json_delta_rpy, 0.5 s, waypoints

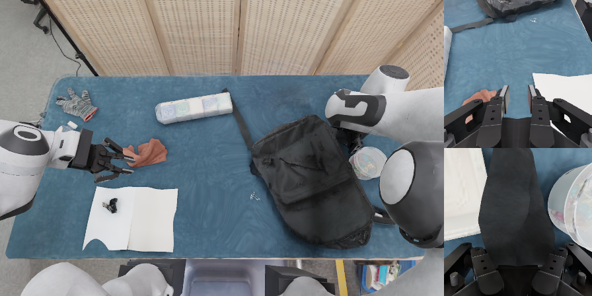R 528 -395 38, -16 -3 -99, -93 -33 16, 2. L 349 317 162, 5 -70 -71, -100 -7 0, 26. Camera 157 8 853, 36 4 -93, 7 -100 -1

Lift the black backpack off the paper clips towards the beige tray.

{"right": {"position": {"x": 5.2, "y": -5.7, "z": -7.9}, "rotation": {"roll": -1.7, "pitch": -0.1, "yaw": 0.4}, "grip": 0.85}}
